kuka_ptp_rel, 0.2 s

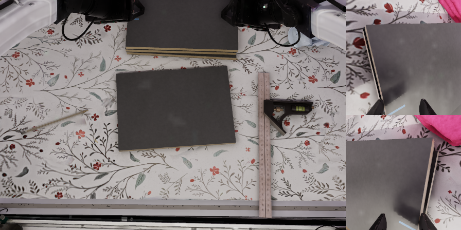R joints 26 127 92 -20 -18 28, 478 -117 53, 36 52 -77, 14 -85 -50, 40. L joints -26 133 103 -28 20 -24, 483 102 55, 30 -53 -79, -22 -85 49, 40. Camera -7 -1 875, 30 1 -95, 1 -100 -1

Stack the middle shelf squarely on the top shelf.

R: PTP_REL {A1 -0.91, A2 -0.72, A3 0.43, A4 -1.83, A5 0.08, A6 -0.70}
R: GRIP(40.1)
L: PTP_REL {A1 0.73, A2 -0.69, A3 0.77, A4 -1.83, A5 -0.02, A6 0.61}
L: GRIP(39.5)
